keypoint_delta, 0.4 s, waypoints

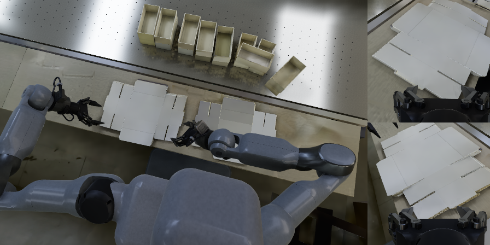R -28 1160 227, -54 79 28, 63 16 76, 89. L -372 1163 304, 61 79 1, 26 -19 -95, 89. Camera 1208, 0 97 22, 100 0 0

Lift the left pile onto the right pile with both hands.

R500503501501502501501501501 L499501500501500500501500500
